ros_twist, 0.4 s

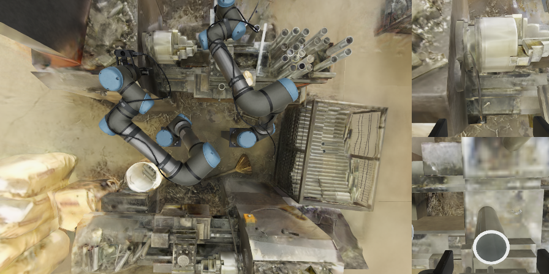R 649 -77 1142, 0 0 -100, 0 -100 0, 88. L 377 339 1341, 48 0 -88, -1 -100 0, 88. Camera 71 12 2145, -6 -1 -100, 1 -100 1

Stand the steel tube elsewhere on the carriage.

right_twist: {linear: {x: -0.003, y: -0.002, z: -0.019}, angular: {x: 0.00, y: 0.00, z: 0.00}}
right_gripper: {position: 0.088}
left_twist: {linear: {x: 0.000, y: 0.000, z: 0.000}, angular: {x: 0.00, y: 0.00, z: 0.00}}
left_gripper: {position: 0.088}
